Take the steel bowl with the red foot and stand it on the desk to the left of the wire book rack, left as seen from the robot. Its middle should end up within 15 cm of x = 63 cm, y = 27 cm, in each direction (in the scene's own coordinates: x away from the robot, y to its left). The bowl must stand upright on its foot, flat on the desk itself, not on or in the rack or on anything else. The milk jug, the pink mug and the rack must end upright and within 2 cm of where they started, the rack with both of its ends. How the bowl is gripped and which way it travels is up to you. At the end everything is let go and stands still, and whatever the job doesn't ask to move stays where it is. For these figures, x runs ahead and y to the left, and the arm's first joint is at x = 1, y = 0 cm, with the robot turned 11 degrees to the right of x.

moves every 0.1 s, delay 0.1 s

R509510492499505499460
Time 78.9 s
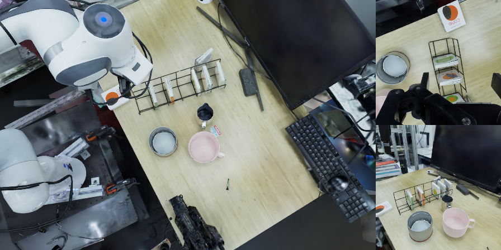C577 R453682337488598512488486598088e363605261

R518521484497510499460
R529534475496514498460
R537544468495516497469
R539550465495517497479
R539553465495518497489
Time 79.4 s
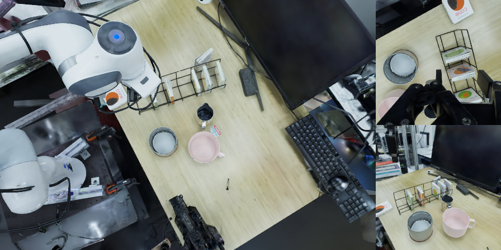C577 R462693330491599511502489599045e366604263

R537554466495518497500
R536554468494518497500
R533556470494518497500
R531558472494517497500
R528561475495517497500
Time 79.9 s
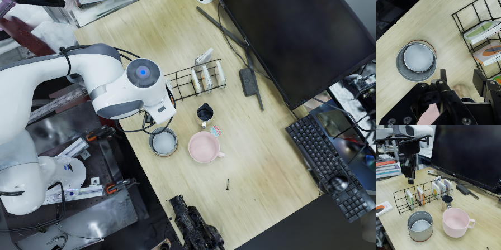C577 R474714318496600506524495597044e376603268

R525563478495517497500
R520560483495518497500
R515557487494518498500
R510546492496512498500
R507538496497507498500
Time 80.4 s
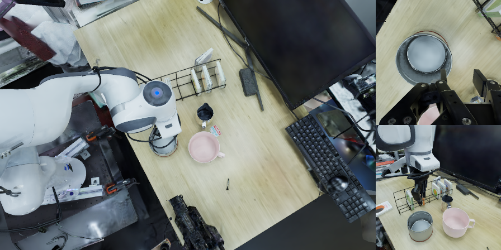C577 R481736312499600501543499590044e389604273

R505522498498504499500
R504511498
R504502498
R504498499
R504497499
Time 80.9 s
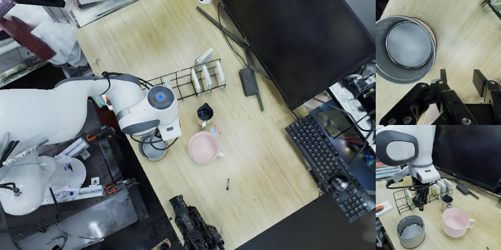C577 R481743311498600501546500589044e396606275

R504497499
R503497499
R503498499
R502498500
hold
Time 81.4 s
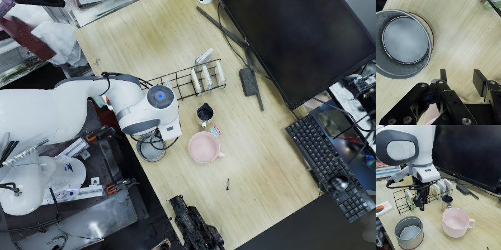C577 R482742311499600500546500589044e395606275

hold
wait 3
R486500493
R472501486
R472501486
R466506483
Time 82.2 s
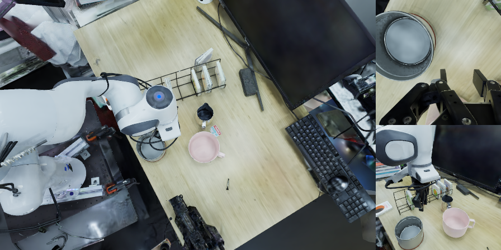C577 R479743309499600499547502589044e394605274

R466510484
R471510486
R479515490
R488518495
R493520497
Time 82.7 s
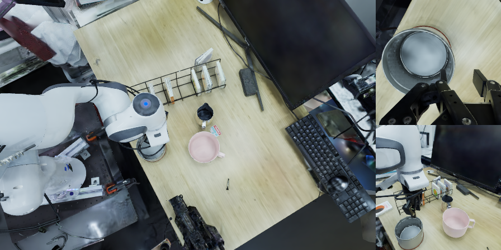C577 R471747306499600499547501588044e390605273

R495518498
R496518499
R497517499
R498517499
R498516499
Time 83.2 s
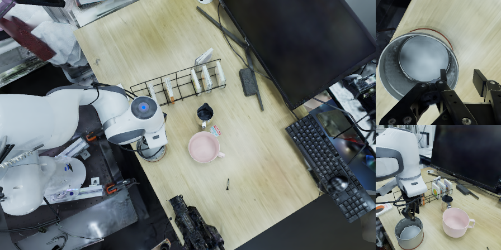C577 R471751306500600499547501588044e393605274

R498514498
R498514498
R498514498
R498512498501499500460
R498509498500499500460
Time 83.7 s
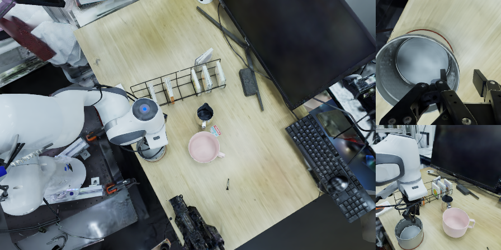C577 R471754306500600500547500588041e396606275

R498507497500499500460
R498505497500499500469
R498505497500500500479
R498505498500500500489
R498505498500500500495
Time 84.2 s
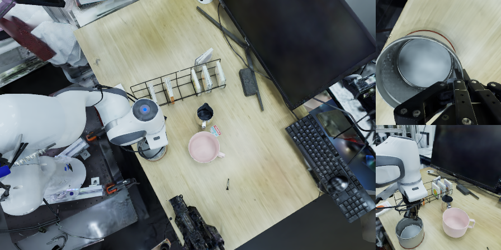C577 R471755306500600500546500589005e396606275

R498505498500500500495
R498505498500500500495
R498505498
R498505498
R498505498
R498505498
R498505498
R498505498
R498505498
R498505498
R498505498
R498505498
R498505498
R498505498
R498494498
R498483498
R498465501
R497447503
R497432509
R497423515
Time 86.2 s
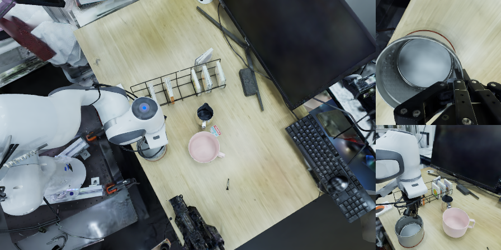C577 R471748305500600499546501589005e390605273

R495426523
R492432529
R491446532
R491457532
R492472524502501502495
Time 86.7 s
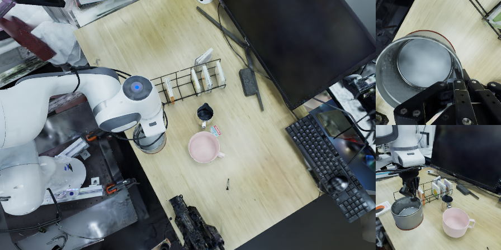C577 R471727313502600498545501589005e377603270

R494481516502501502495
R494487510502501503495
R494489508502501503495
R494489508502501503495
R495489509502501503495
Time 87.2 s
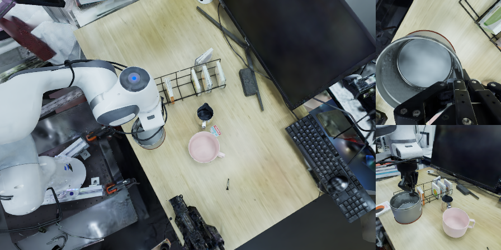C577 R471725315502600498546501589005e375603270

R496490508
R497492505
R498496502
hold
hold
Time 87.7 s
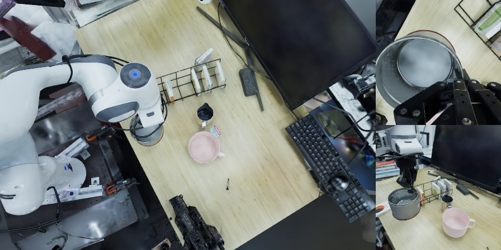C577 R470722317500600500546500589005e374603269

R500501499
hold
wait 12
R499493515
R499484530
R498481552
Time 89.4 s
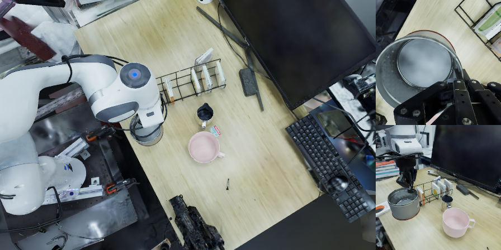C577 R469721319500600500545500589005e375603270

R499481569
R499487579
R501495584
R502501584500503501495
R504503583499503502495
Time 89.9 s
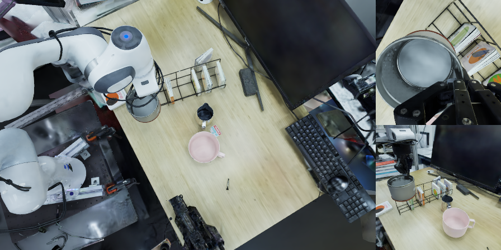C577 R466716345501600501544498590005e380604274

R506504582499503501495
R507503582498503501495
R507503583498503501495
R507502584498503501495
R507502585498503501495
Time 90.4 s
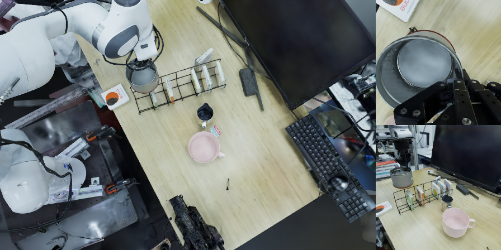C577 R464716373500600502544498590005e394608285

R507503585498503500495
R507506585498503500495
R507510586499503500495
R507521583499503501495
R508532579499504501495
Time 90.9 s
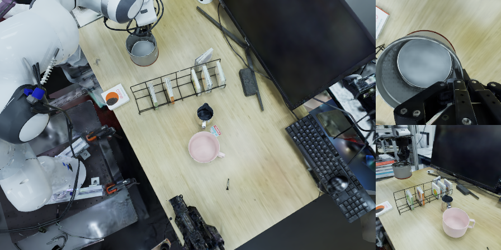C577 R463717402500600501543499590005e407617300

R509546568499504501495
R510555558499504500495
R511559544499504500495
R511558535499504499495
R511552528500504498495
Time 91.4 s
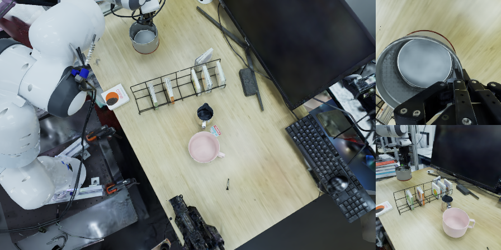C577 R462736419498600499543502590005e416632314

R510547523501503498495
R509540518501503497495
R509535514501503497495
R508528512501503497495
R507523511501503497495
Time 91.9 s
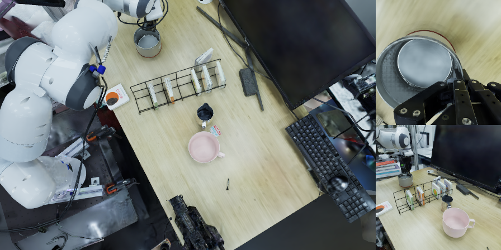C577 R463751422498600499543502590005e420641321

R507516510501503497495
R507512509501503498495
R507507509501503498495
R507505508502503497495
R506503508502503497495
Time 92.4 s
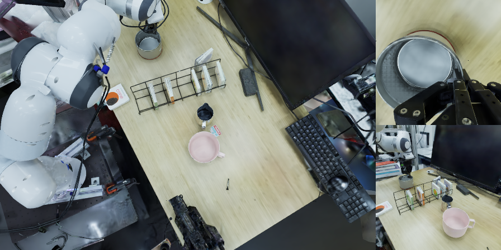C577 R463755423498600499544502590005e421644322

R505503507501503498495
R504504506501503498495
R504504506501503498495
R504503506501503498495
R503503505
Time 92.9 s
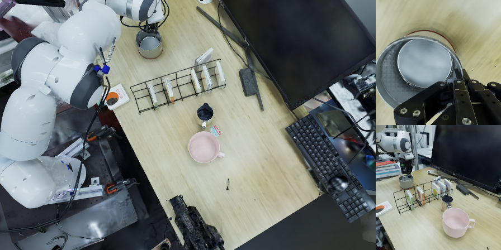C577 R464755424499600500545501589005e421644322

R502502504
R501502502
R500502501
R500502500
R500502500
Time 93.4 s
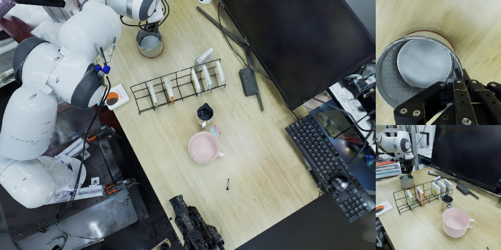C577 R465755425500600500546500589005e421645323

R500502500
R500502500
R500502500
R500502500
R500502500
R500502500
R500502500500500500539
R500502500500500500539
R500502500500500500538
R499499499500500500528
R499496499500500500519
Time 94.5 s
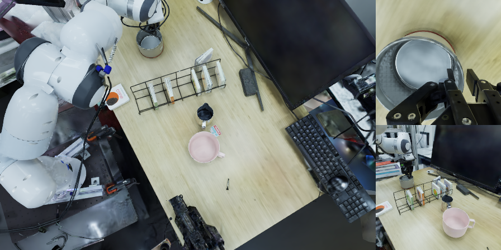C577 R465757425500600500546500589034e421646323

R500494499500500500509
R499495499
R498496498
R498497497
R498497497
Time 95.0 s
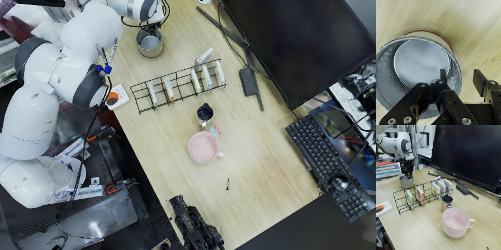C577 R465756426500600501546499589044e421646323

R498497497
R498497497
R498498496
R498484496
R497470496
R497450497
R497436498
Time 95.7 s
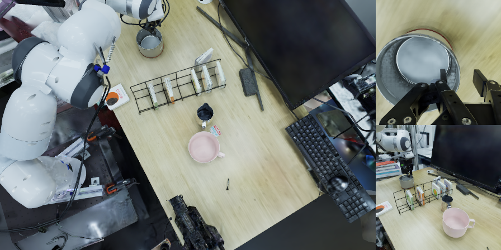C577 R465750425501600500546499589044e420643322

R497432498
R497433499
R498457500
R498479501500498503500
R499497501500498503500
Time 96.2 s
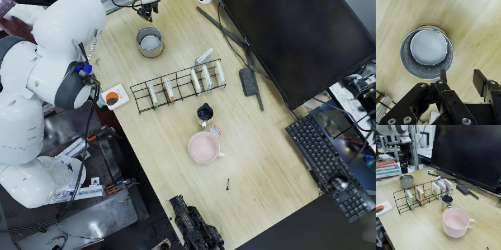C577 R465727424503600499548499588044e416635318

R499506503501498503500
R500507504501498503500
R500506504501498503500
R501506504501498503500
R502504504
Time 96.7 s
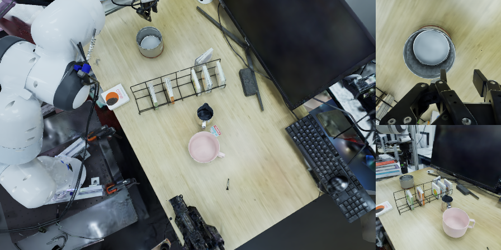C577 R464728424501600499547501588044e416635318

R503501504
R503499503
R501499503
hold
hold
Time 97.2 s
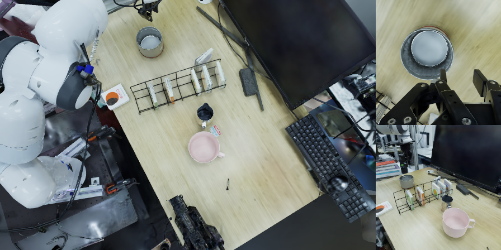C577 R465728425500600500546500589044e417636318

hold
hold
hold
hold
hold
hold
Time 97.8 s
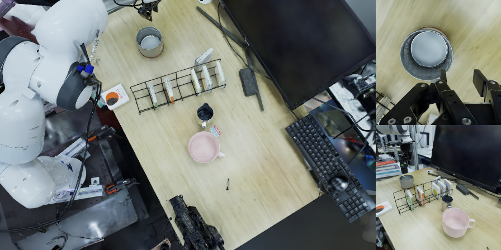C577 R464728425500600500546500589044e417636318

hold
hold
hold
hold
hold
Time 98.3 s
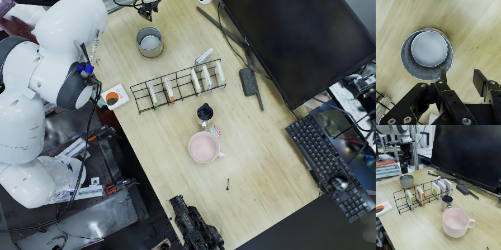C577 R464728425499600500546500589044e417636318

hold
hold
hold
hold
hold
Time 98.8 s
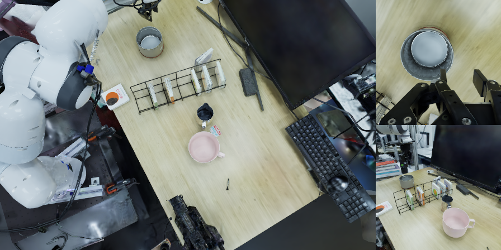C577 R464728425499600500546500589044e417636318

done
